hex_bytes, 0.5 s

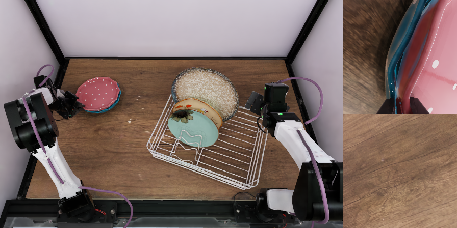R 349 778 541, 22 66 72, 90 15 -41, 88. L -395 895 609, 37 81 45, 48 -58 66, 9. Camera 935, -1 84 54, 100 1 0

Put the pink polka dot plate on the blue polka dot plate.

80080080080080080000080282F7FE7F37FB80FA1F
